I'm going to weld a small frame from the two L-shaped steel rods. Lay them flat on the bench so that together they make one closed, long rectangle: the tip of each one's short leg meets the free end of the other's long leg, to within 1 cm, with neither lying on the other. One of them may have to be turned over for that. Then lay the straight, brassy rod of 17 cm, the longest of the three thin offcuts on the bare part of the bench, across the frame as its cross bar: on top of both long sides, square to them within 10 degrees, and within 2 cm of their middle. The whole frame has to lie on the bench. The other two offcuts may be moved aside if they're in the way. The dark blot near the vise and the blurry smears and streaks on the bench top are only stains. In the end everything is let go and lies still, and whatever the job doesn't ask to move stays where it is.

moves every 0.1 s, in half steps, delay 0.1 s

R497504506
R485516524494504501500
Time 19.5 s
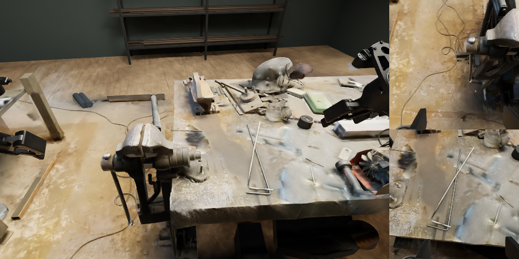C538 R590587358490586550599502517087 L408588329491587548599502513088

R469536555488508502500
R452564588480514503500
R434594620474522504500
R422628646466528505500
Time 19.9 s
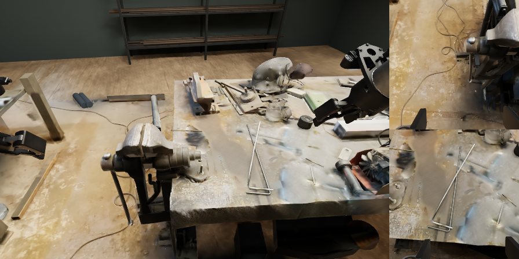C538 R586592365491589545599504513087 L408588329491587548599502513088

R412666666462532505500
R432638633468526504500
R430668637466528503500
R432698637464532503500
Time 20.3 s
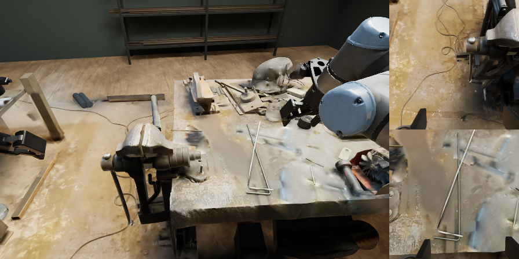C538 R578607381494594534600506502087 L408588329491587548599502513088

R446664606472526502500
R445696611468530500500
R448720604468532500500
R461678580474526500500
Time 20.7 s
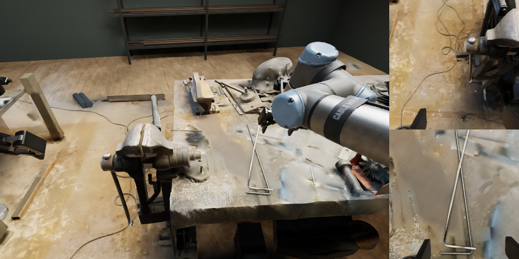C538 R570632397496598520599506487087 L408588329491587548599502513088

R464700576472528500500
R469706567471528498500
R474712558473528498500
R478698547475526497500
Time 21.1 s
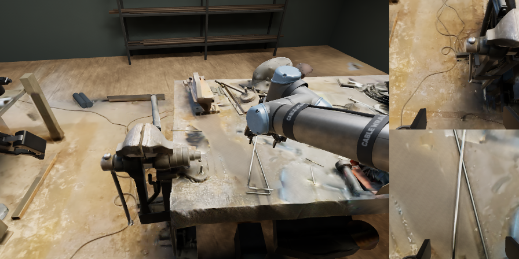C538 R565656406499600508597503475087 L408588329491587548599502513088

R484656532481520497500
R491604519488514498500
R495562511492508499500
R499532506
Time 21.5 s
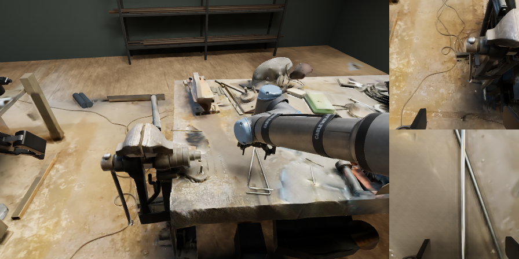C538 R563673410500600501595500468087 L408588329491587548599502513088

R501516504
R500508502
hold
hold
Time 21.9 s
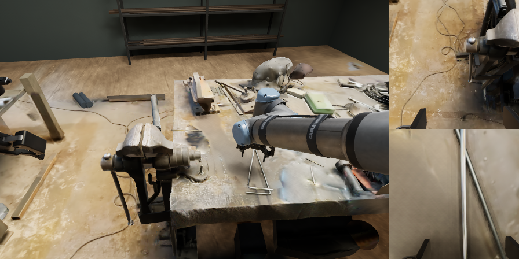C538 R563676410500600500594500467087 L408588329491587548599502513088

hold
hold
hold
R500502500500500500460
R498506500500500500460
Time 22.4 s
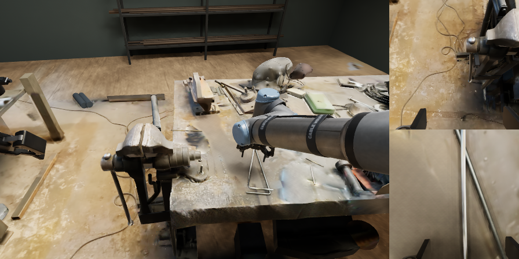C538 R563676410500600500594500467087 L408588329491587548599502513088

R498510498500500500460
R498512498
R498512498500500500460
R497512496500498500464
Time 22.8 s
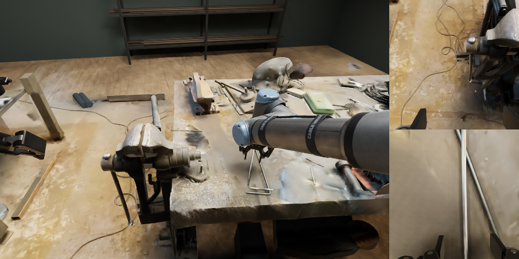C538 R563677410500600500594500467052 L408588329491587548599502513088

R498512498500498500475
R499512496500498500475
R500512498500500500485
R500510498
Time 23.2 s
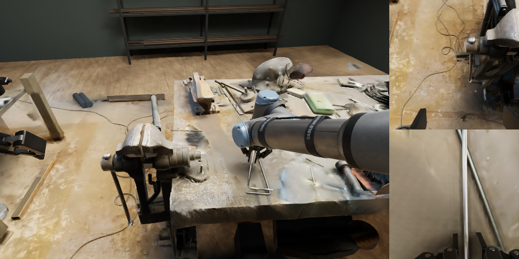C538 R563678410500600500594500467023 L408588329491587548599502513088

R500510498
R500510498
R500510498
R500510498
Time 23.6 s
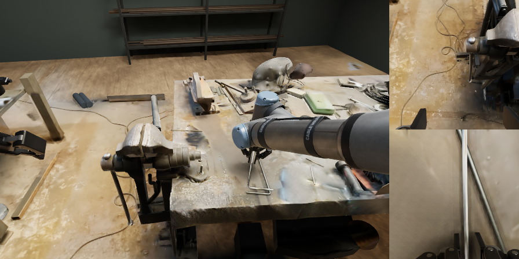C538 R563679410500600500594500467022 L408588329491587548599502513088

R500510498
R500510498
R500510498
R500510498
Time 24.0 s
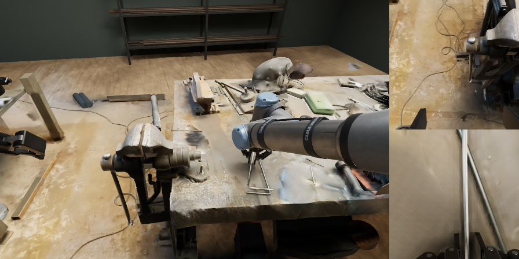C538 R563680410500600500594500466022 L408588329491587548599502513088

R499510496
R499508496
R499506496
R500504498
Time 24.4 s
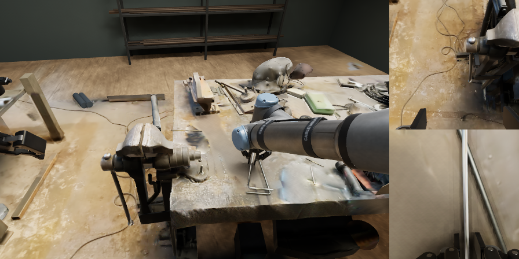C538 R563681410500600500594500466022 L408588329491587548599502513088

R500504498
hold
hold
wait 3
R500498500500498500478
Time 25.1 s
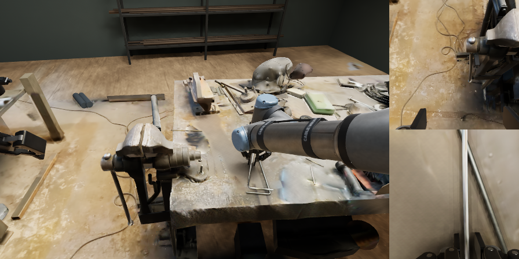C538 R563681410500600500594500467022 L408588329491587548599502513088

R500498500500498500478
R500498500500498500478
R500498500
R500498500500500500491
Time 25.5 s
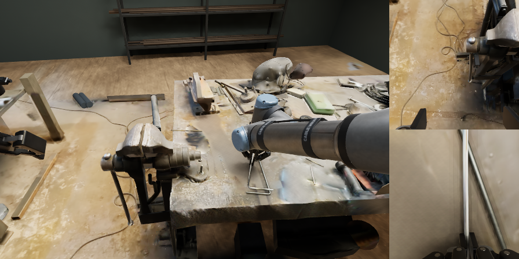C538 R563681410500600500594500467006 L408588329491587548599502513088

R500498502500500500494
R500498502500500500494
R500500502500500500494
R498488502
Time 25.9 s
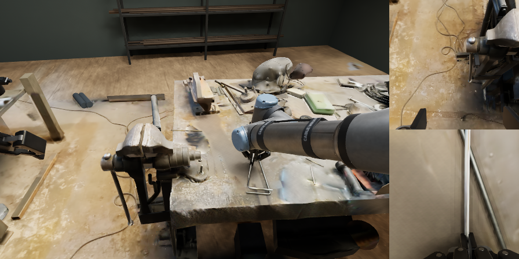C538 R563681410500600500595500467006 L408588329491587548599502513088

R500476500
R500472500
R500474500
R500482500
R500488500
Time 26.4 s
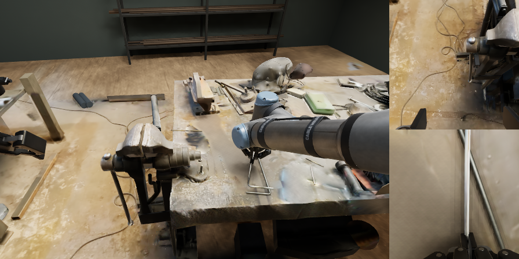C538 R563679410500600500595500467006 L408588329491587548599502513088

R500494500
hold
hold
hold
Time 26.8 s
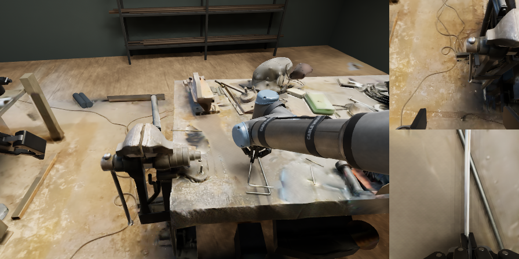C538 R563677410500600500595500467006 L408588329491587548599502513088

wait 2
R502492500502504502494
R509466495511514505494
R520428485521530509494
R535386473535546517494
R551346459546564526494
